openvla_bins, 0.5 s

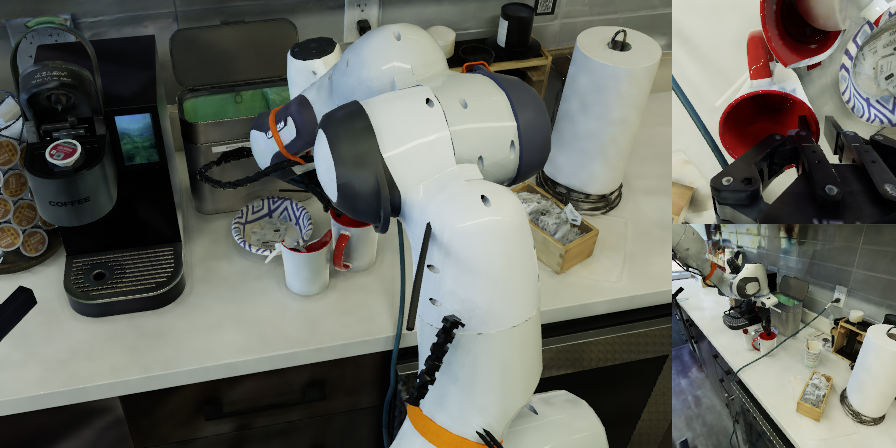R -3 -30 1348, 9 64 76, -85 -35 39, 23. Camera 974, 0 -75 -66

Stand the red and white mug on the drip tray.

128 125 124 128 122 122 0
